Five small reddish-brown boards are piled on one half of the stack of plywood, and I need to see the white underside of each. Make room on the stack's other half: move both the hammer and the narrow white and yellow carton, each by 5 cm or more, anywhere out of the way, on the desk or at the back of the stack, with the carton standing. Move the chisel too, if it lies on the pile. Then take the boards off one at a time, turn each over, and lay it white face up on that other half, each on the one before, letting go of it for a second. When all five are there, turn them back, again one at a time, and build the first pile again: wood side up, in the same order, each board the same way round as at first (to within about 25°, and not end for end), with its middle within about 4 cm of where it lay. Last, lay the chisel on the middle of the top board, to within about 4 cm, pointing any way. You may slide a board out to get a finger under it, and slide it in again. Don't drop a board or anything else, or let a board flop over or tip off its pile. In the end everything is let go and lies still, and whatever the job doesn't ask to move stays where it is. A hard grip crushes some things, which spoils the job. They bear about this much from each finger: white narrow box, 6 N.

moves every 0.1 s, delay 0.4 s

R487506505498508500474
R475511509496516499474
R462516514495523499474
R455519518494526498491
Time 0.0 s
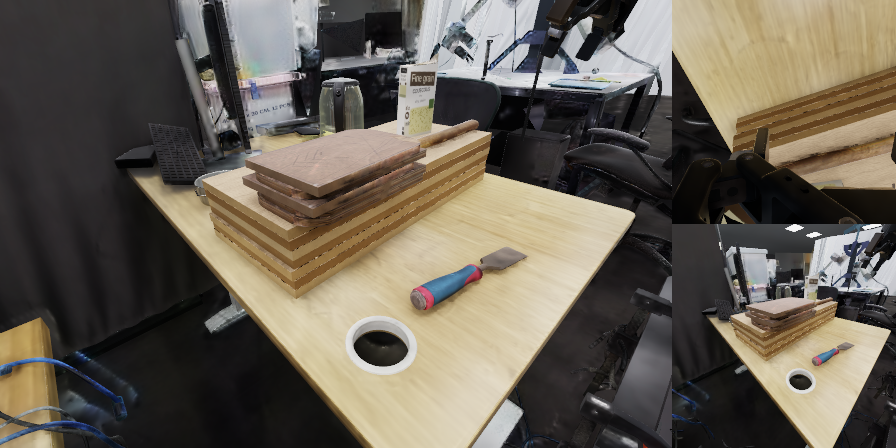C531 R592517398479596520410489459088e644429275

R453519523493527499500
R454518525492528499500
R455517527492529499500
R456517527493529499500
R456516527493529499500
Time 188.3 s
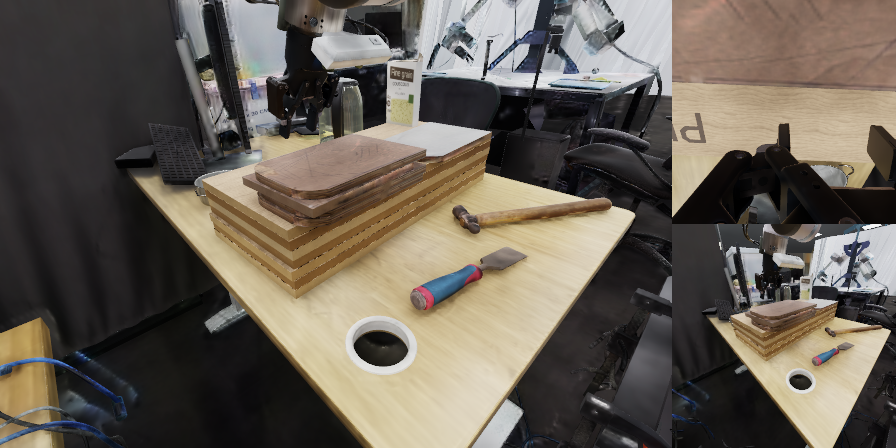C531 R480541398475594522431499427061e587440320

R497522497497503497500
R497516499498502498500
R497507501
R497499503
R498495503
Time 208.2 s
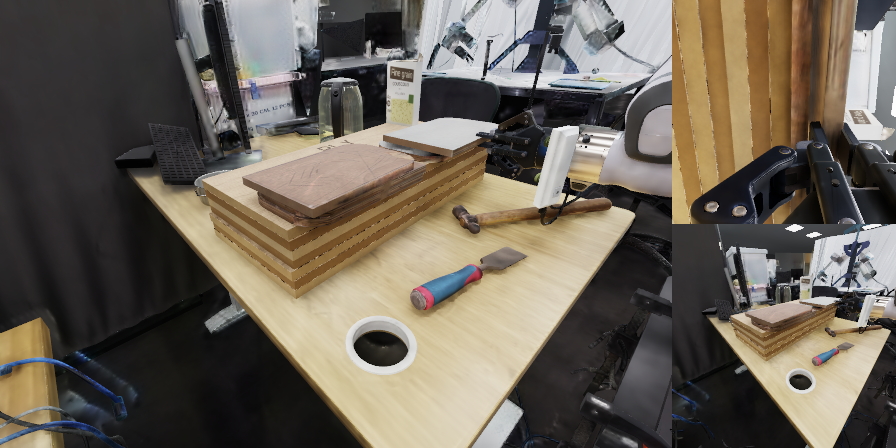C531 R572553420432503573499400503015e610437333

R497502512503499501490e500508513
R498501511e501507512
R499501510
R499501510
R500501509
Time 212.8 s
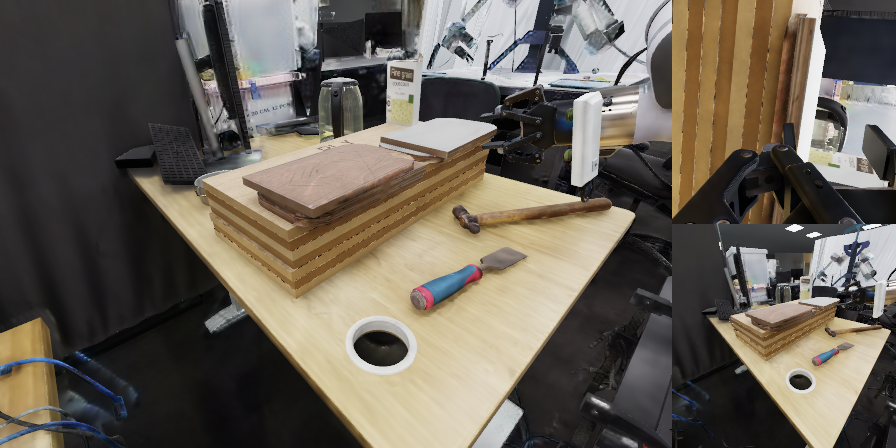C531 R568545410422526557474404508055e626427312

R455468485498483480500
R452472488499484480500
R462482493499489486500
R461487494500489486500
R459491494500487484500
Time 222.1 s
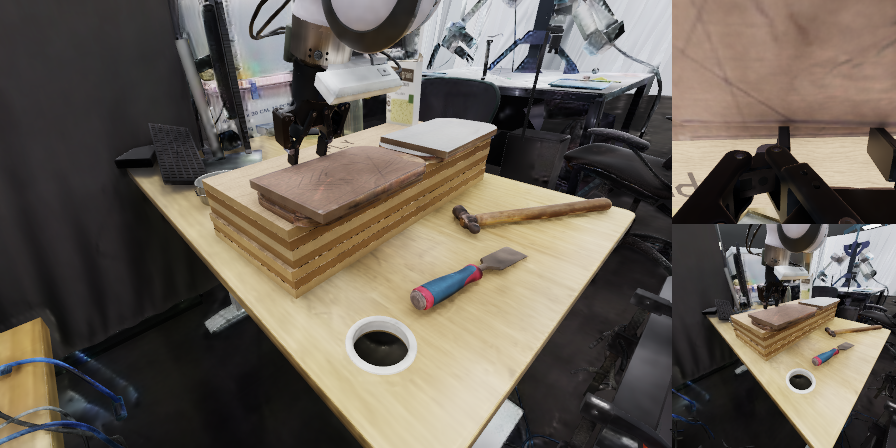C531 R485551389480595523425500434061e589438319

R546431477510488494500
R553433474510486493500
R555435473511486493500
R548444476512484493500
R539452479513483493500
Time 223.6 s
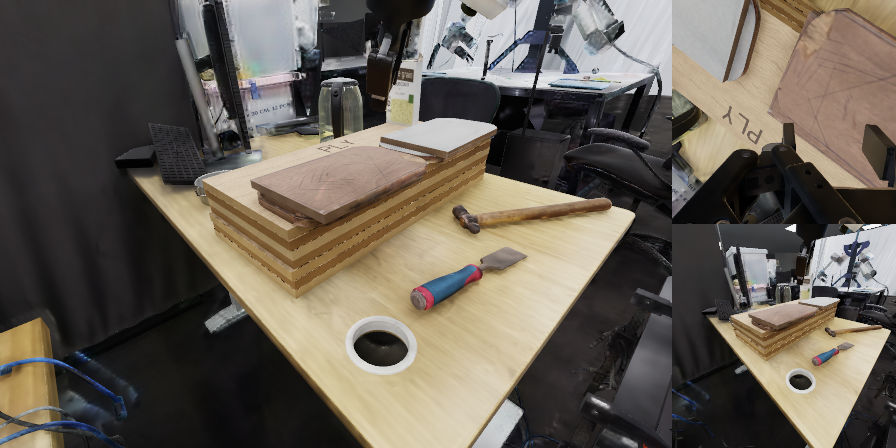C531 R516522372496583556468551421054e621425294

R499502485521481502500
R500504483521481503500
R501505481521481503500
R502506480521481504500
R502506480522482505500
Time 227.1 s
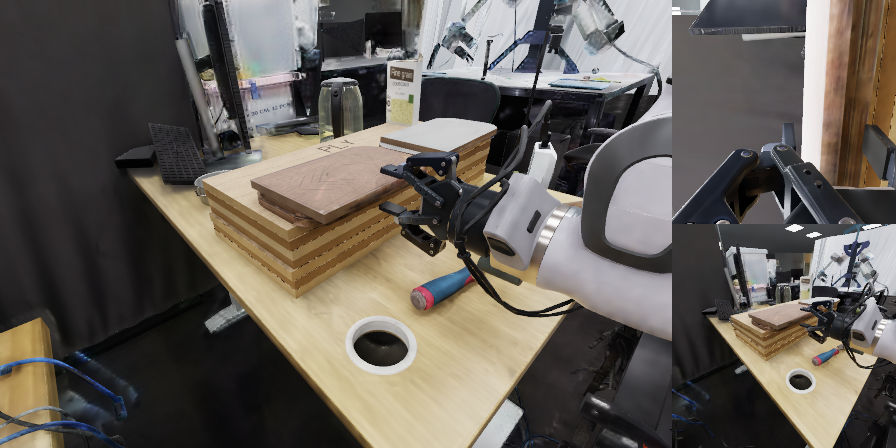C531 R514550358432500573499600499054e591434309

R501498497
R501498498
R502498499
R502498500
R502498500
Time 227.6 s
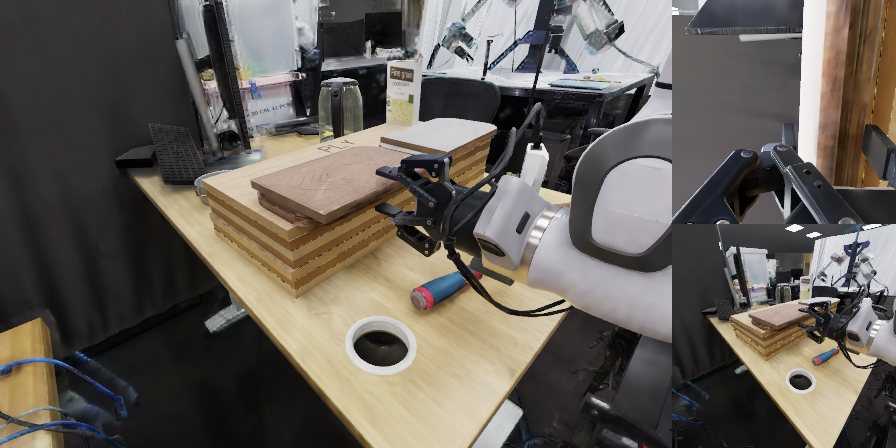C531 R513551359432500574500600499054e591435311

R502498500
R502498500
R502498500500500500460
R502498500500500500460
R502498500500500500460
R502498500500500500463
R502498500500500500480
R503499500500500500486
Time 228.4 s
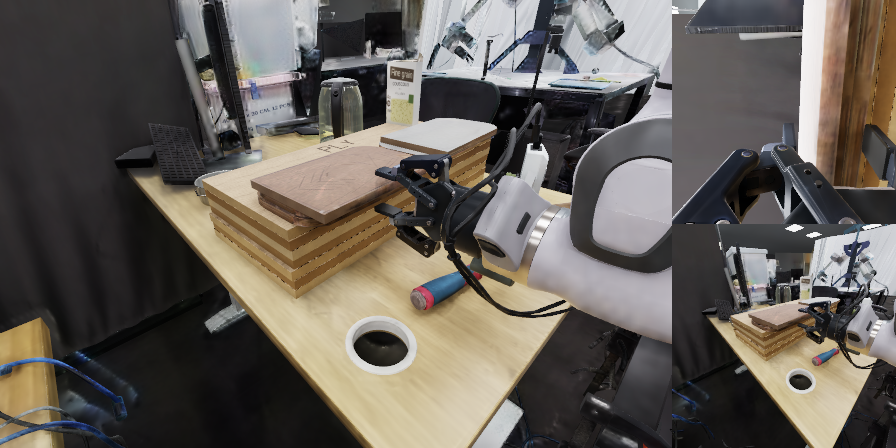C531 R513551358432500573500600499046e591435310

R503499500500500500486
R503499500500500500486
R503499500
R503499500
R503499500
R503499500
R503489500
R502479500
R501468500499501500490
R500457501498502500490
R499448502496506499490
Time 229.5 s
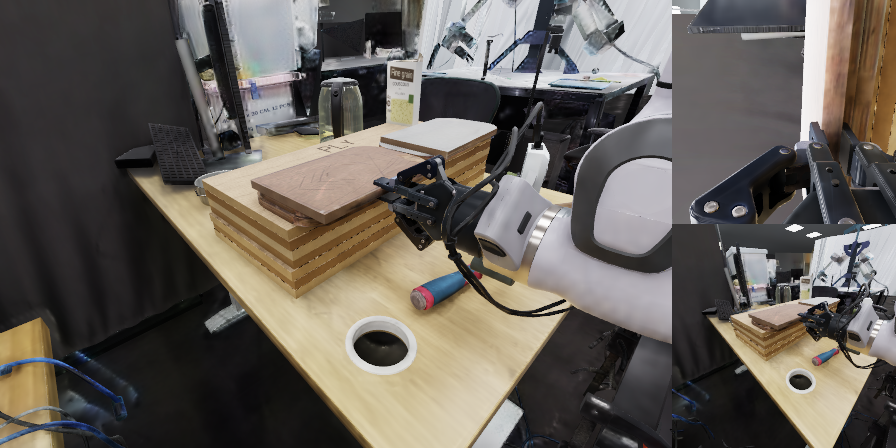C531 R513551358432500573500600500015e592434310

R498441503494510499490
R497438504490514499490
R494438505488517499490
R489438506486518500490
R484440507485518500490
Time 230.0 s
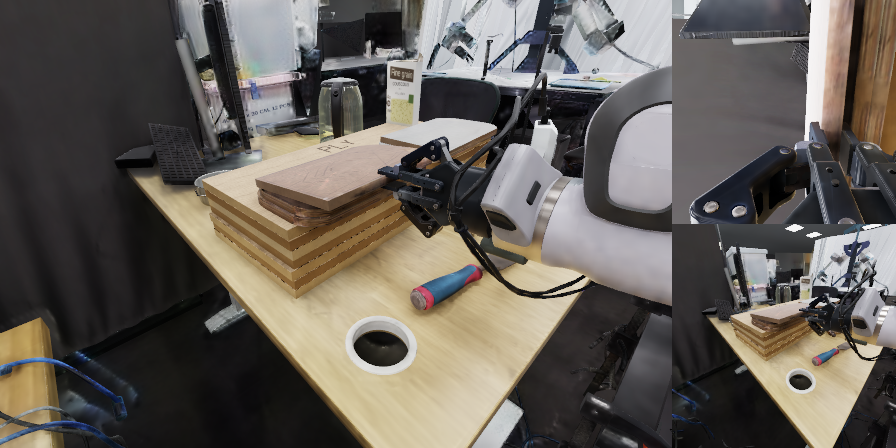C531 R515545359435508575505600494015e602430302

R482444510483518500490
R482448515482518500490
R481450519481518500490
R481451522481517501490
R481453523481517502490
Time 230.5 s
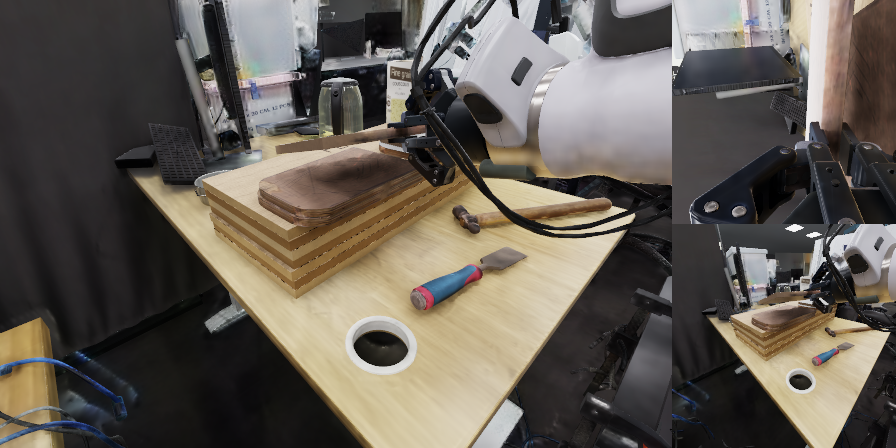C531 R518532361453524585508597477015e622425287

R482454524481517503490
R483457525480517503490
R484458526480517503490
R486461527481517504490
R486464527481517504490
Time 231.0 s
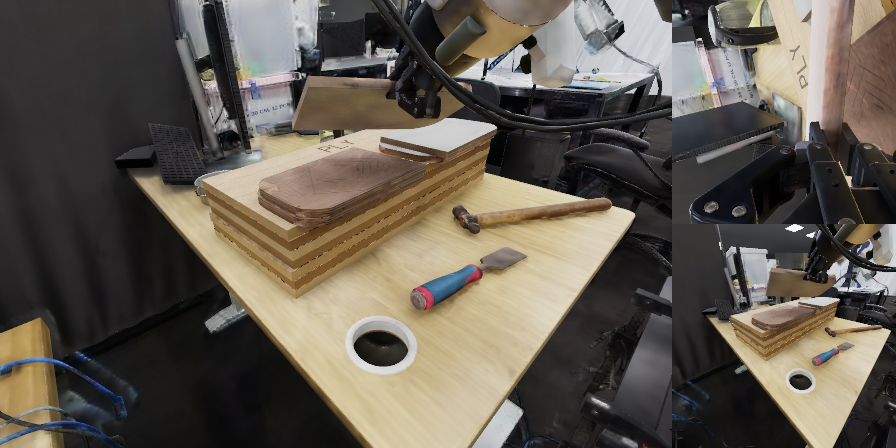C531 R518517367478549585501587450015e629425284

R486469527480517505490
R485473527479518505490
R485476528479517506490
R485478528478517506490
R487480529479517507490
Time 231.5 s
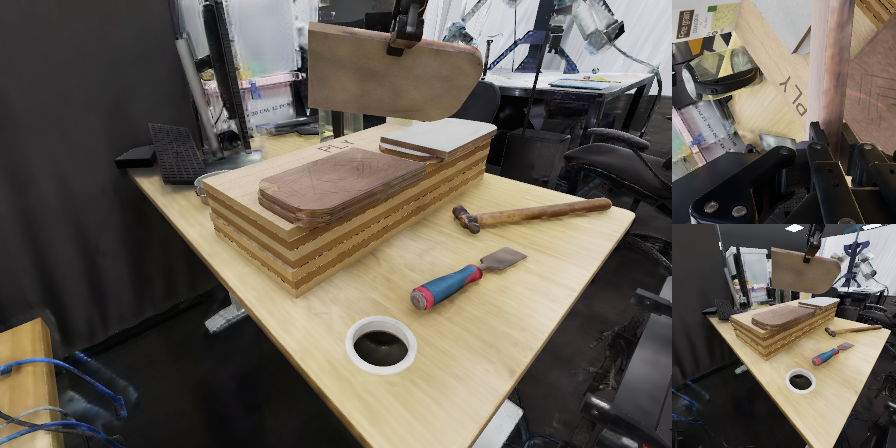C531 R520505375494568573483571432015e629425286

R488480529479517508490
R490482530480517510490
R491483530480517511490
R492485530480516511490
R493487530481516512490
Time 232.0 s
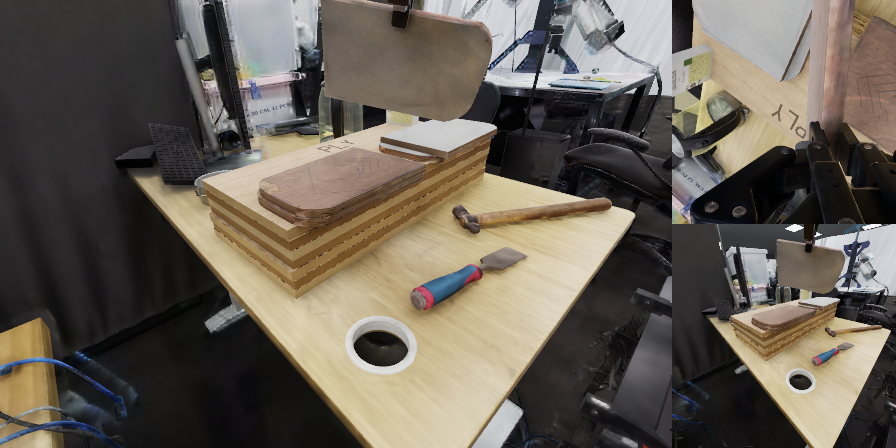C531 R523498383502585553460550423015e626425291

R493489530482516513490
R493490530482516514490
R493492530483516515490
R494493531483516516490
R494495531485516516490
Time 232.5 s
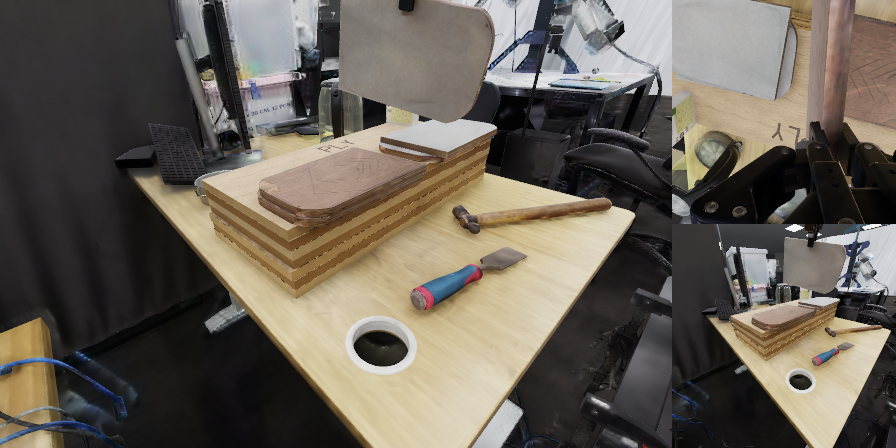C531 R527494392498595532437524426015e623425297

R494496531485516517490
R494497531487516518490
R494498532488516519490
R495500532490516520490
R496503530490516521490
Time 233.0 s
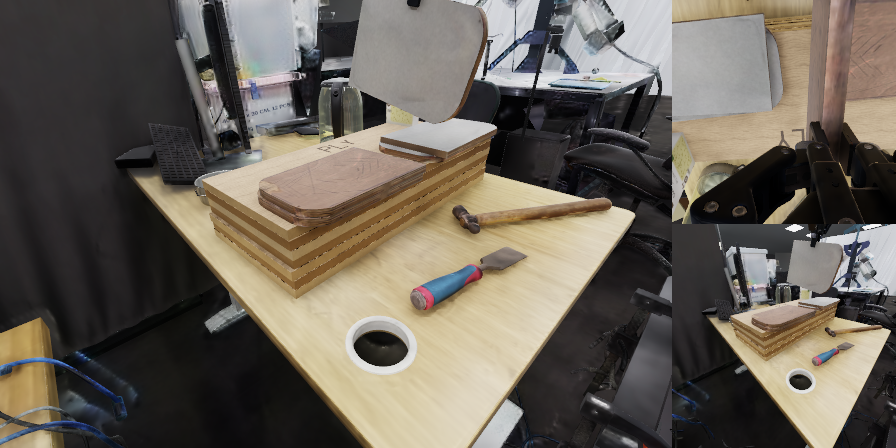C531 R532493399486598516421499439015e622425300

R499507527492516522490
R502510524492517522490
R505511521494517522490
R508510517495517522490
R512509512496517523490
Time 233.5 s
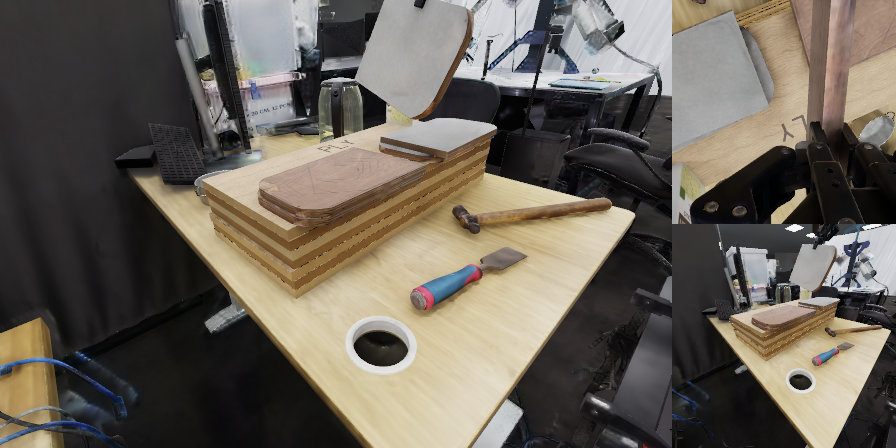C531 R536494409464593506413469462015e623425303

R515508508497517523490
R518509504498517524490
R520509502499517524490
R522510500500517524490
R524511499501517523490
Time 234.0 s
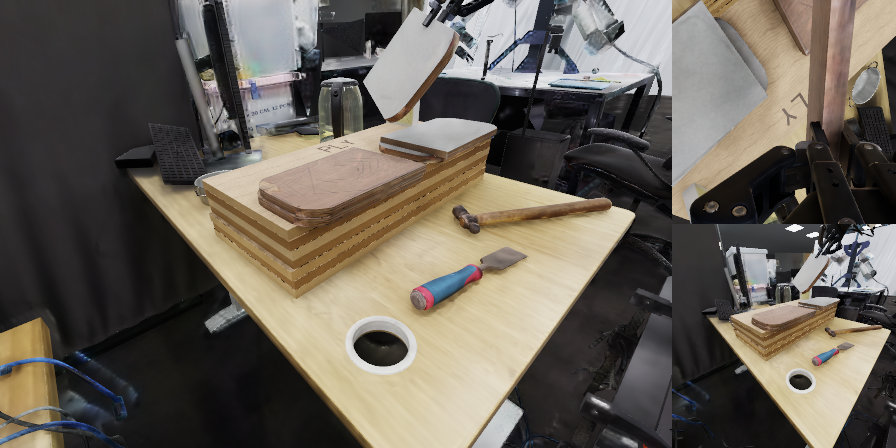C531 R542502417443581511418444485015e626425303

R524512498503517523490
R523512498504517524490
R522513498505517524490
R523513499505517523490
R523514501506517523490
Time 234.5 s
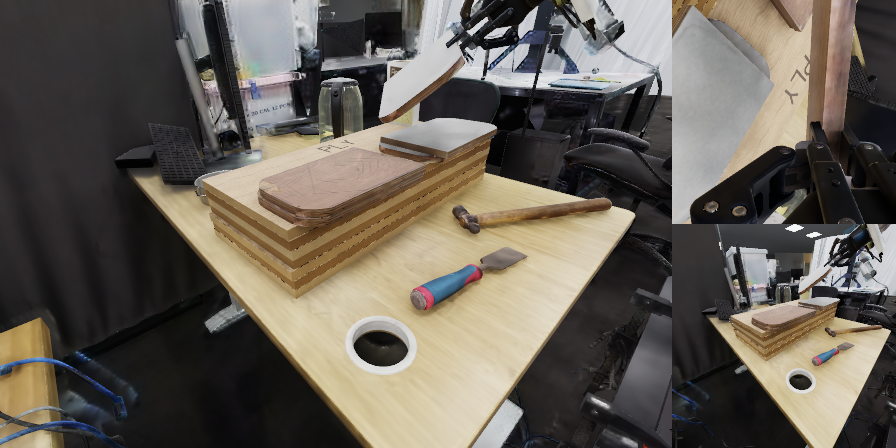C531 R552510417428565523434425501015e632425298

R521513503508516524490
R520512508510516524490
R521515513511517524490
R522520520511518522490
R522526526511518521490
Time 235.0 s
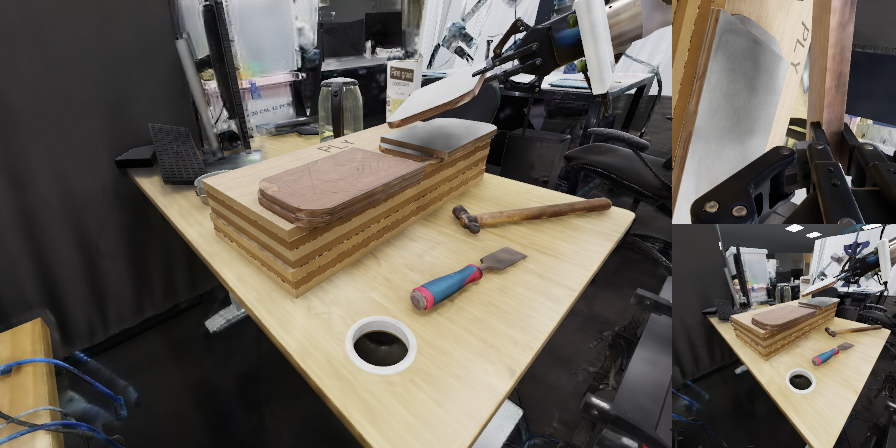C531 R565524414421541546459409511015e636426297

R519530529510516517490
R515533531509513513490
R510525529507508507490
R505522527506505503490
R501516526506503501490
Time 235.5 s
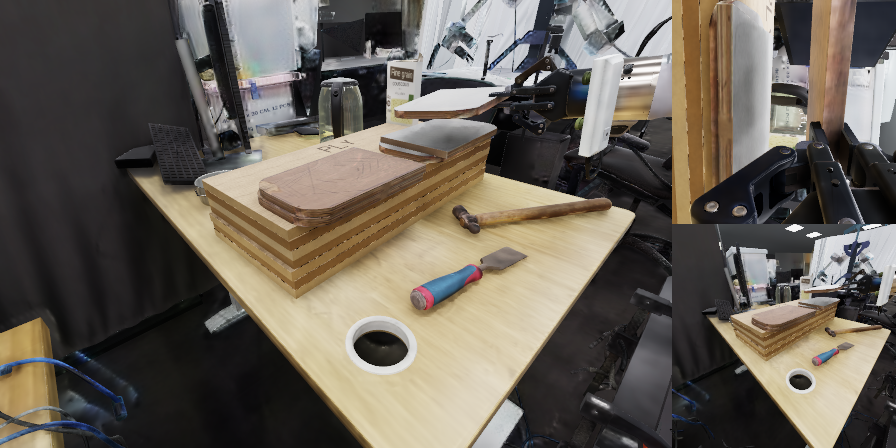C531 R572533412425512565491401507015e633426305

R499506527506503501490
R496504526506502500490
R496503525506501500490
R496502524506501500490
R497502524506501500490
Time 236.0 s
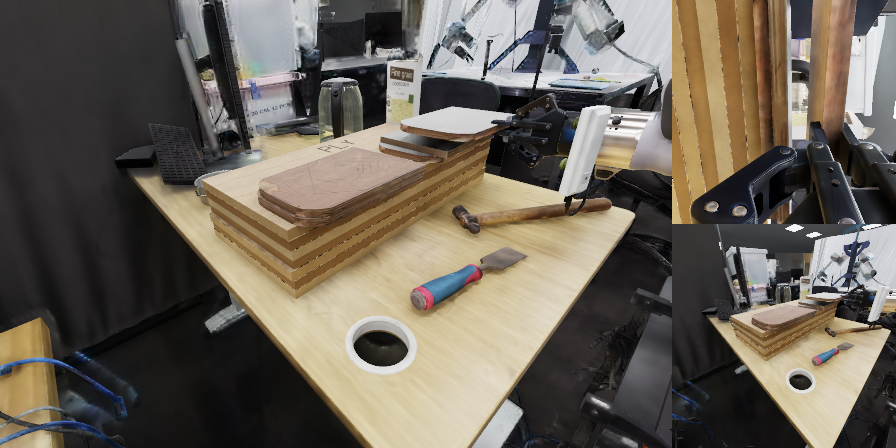C531 R576546414430504572500400505015e618431323

R497500523506501500490
R497500524506501500490
R497499524506501500490
R496501524505501500490
R496501524505501500490
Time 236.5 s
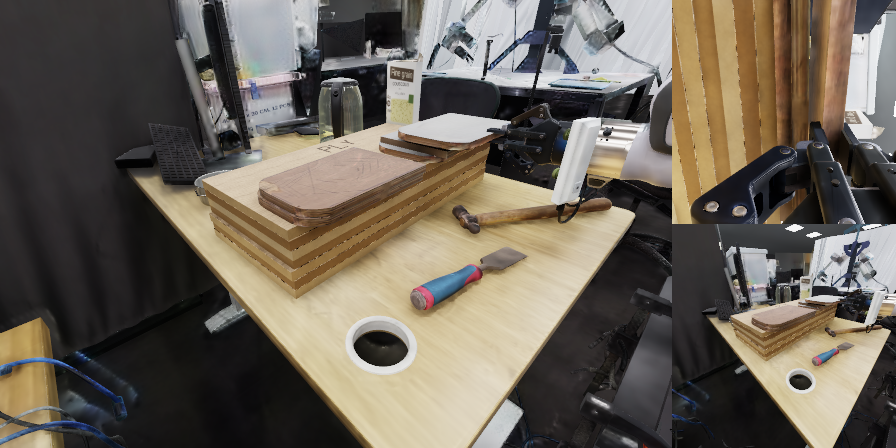C531 R575549415431504572500400505015e613433327

R497501523504501500490
R498500522504500500490
R498500521504500500490
R499499521504501500490
R499499521504501500490
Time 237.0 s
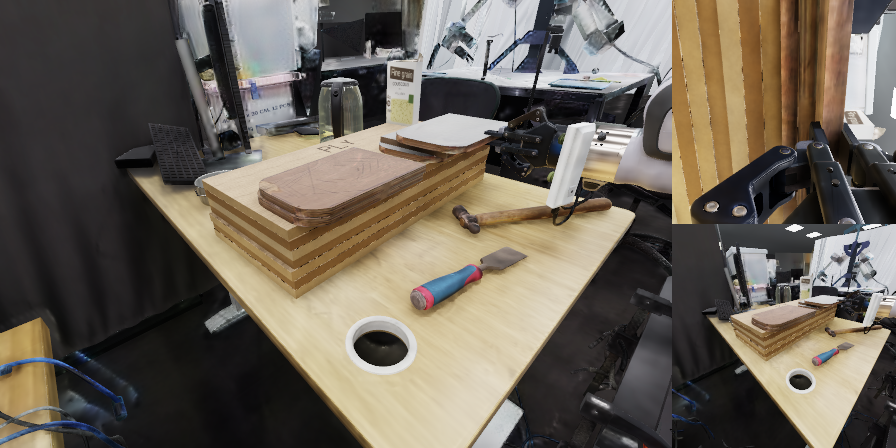C531 R574551416431503572500400504015e610435330

R499499519503500500490
R499499514
R500499508
R500500503
hold
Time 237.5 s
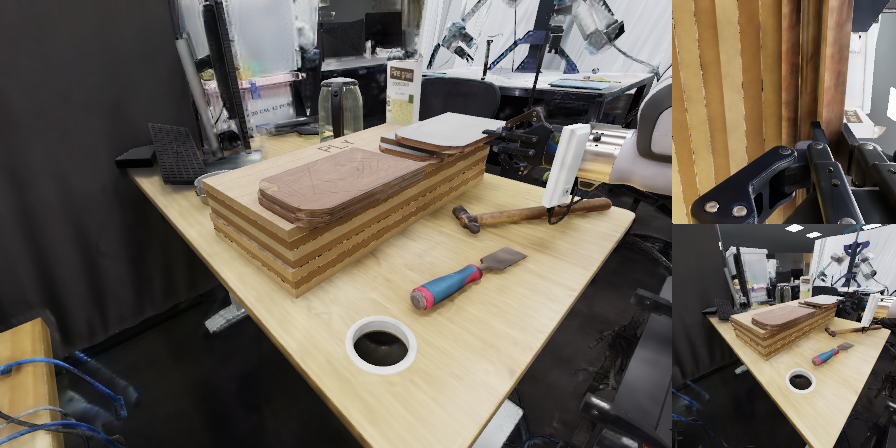C531 R574551419431501572500400502015e609436331

hold
hold
hold
hold
hold
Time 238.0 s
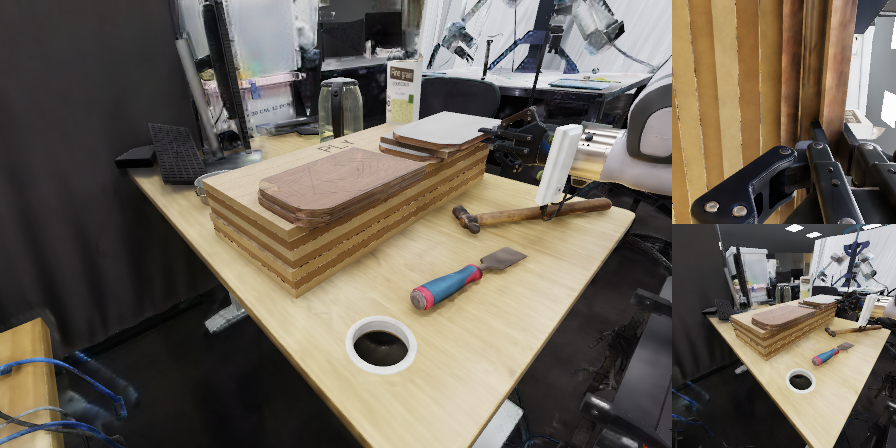C531 R574551422430500572500400500015e607438334

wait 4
R501500499499501500540
R501500499499501500540
R501500499500501500540
R500500497500500499528
R498501496500499499515
R498500496
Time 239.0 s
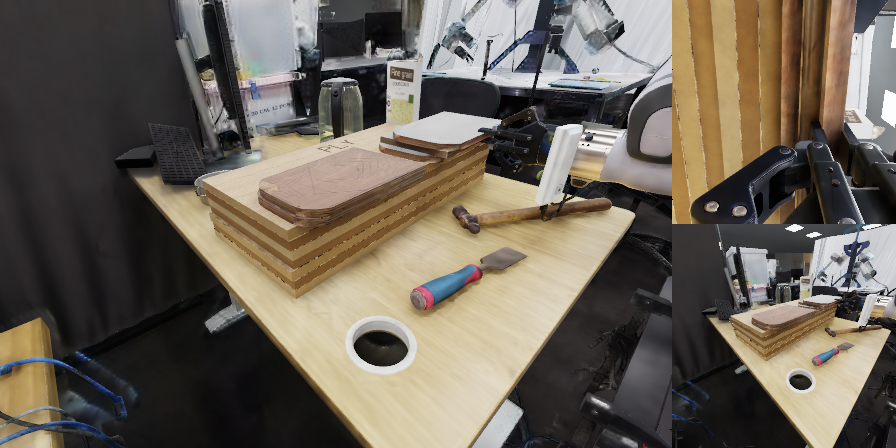C531 R574551422431500572501400500021e607438334

R498500496
R498499496
R499499496
R499499497
R499499497
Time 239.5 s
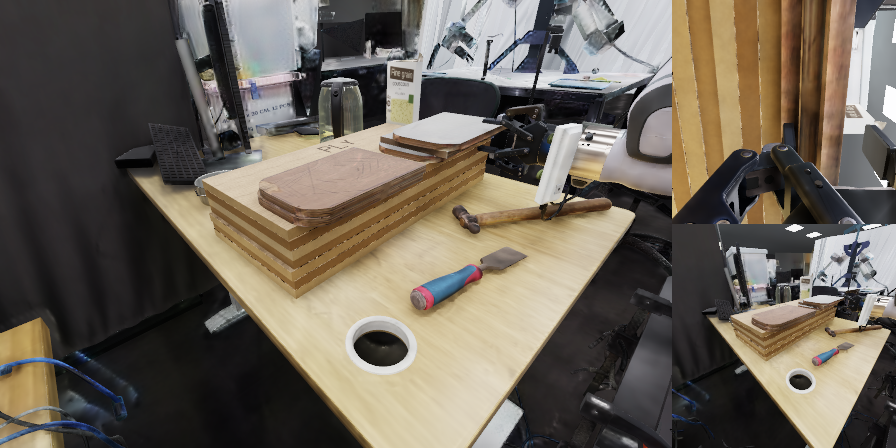C531 R574551422431500573501400501055e607438334

R499499497
R499498497
R506498490
R513498484
R516496478500499498500
R518493475501498498500
R505484471500494495500
R493477469499491491500
R491477477500493493500
R483470478500491492500
R477469475500489491500
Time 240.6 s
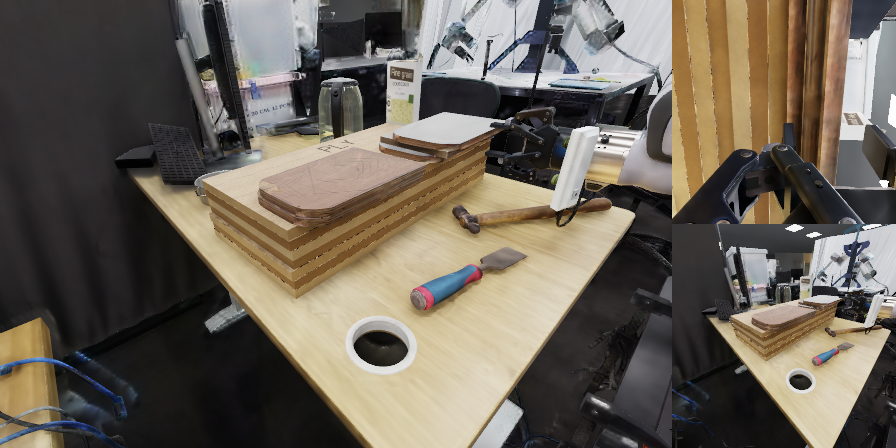C531 R576552416429502571499400502055e610436332

R475473475499489490500
R469468472498487489500
R463465467497484487500
R458462465496482485500
R455459466496482485500
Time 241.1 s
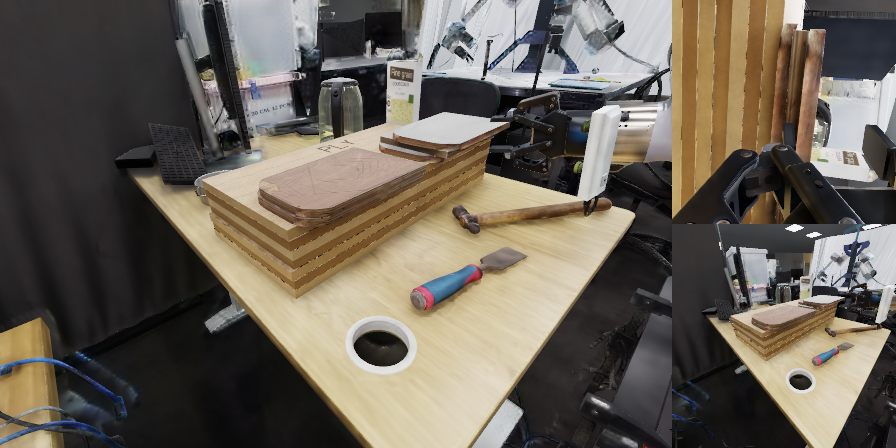C531 R571546405421515560484401504055e625428315

R456461471497483485500
R457465477497484486500
R464475485497488489500
R462480488496489488500
R459484487496488486500
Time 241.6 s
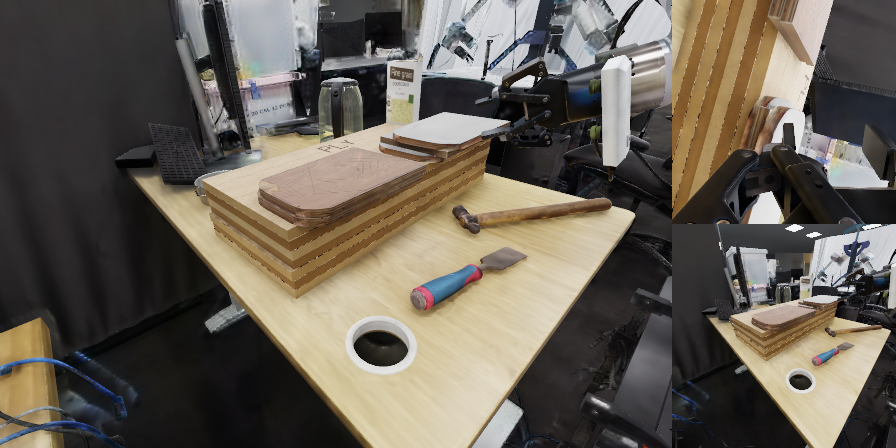C531 R558535392415534540462407500055e641426295

R463488491496490488500
R457487491497489487500
R454488491497488485500
R461493494496491488500
R456496497497491486500
